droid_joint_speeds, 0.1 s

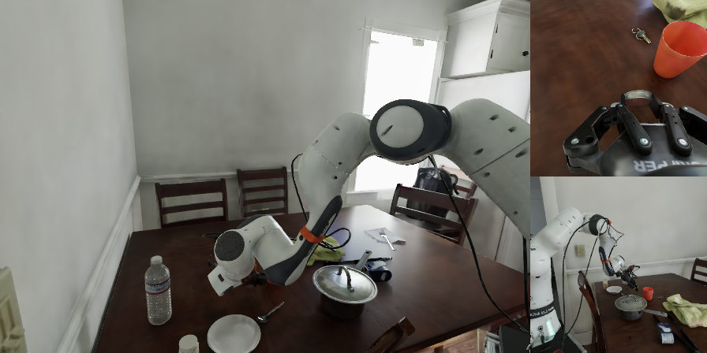R joints -6 47 16 -100 -83 131 -48, 692 -11 49, 35 -59 -73, -86 -50 -1, 43. Camera 179 566 581, 61 -77 -22, -78 -62 3

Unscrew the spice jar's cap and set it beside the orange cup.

[0.01, 0.04, -0.02, 0.01, -0.06, 0.01, 0.07, 0.97]
